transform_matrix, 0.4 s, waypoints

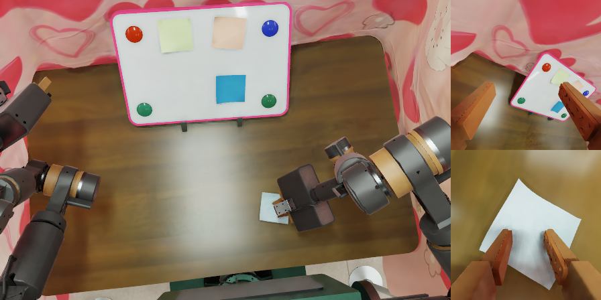R 227 -118 25, -13 48 -87, 96 26 1, 26. L 480 346 372, 73 -19 -65, 21 -84 49, 53. Camera 199 24 1132, 17 -2 -98, -11 -99 0
right matrix: -0.231 0.965 -0.126 0.227 0.836 0.263 0.481 -0.118 0.497 0.005 -0.868 0.025; gripper: 0.026
left matrix: 0.645 0.213 0.734 0.480 0.499 -0.845 -0.193 0.346 0.579 0.491 -0.651 0.372; gripper: 0.053

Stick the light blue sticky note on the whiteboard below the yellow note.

right matrix: -0.238 0.963 -0.130 0.243 0.834 0.271 0.481 -0.106 0.498 0.006 -0.867 0.023
left matrix: 0.646 0.213 0.733 0.480 0.498 -0.845 -0.194 0.346 0.579 0.491 -0.652 0.372; gripper: 0.052
